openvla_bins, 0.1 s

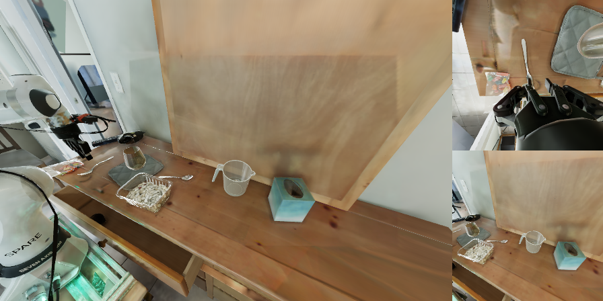R -668 28 678, 3 82 58, 93 19 -31, 40. Camera 536, 5 -82 -57

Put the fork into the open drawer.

128 126 129 128 126 129 116
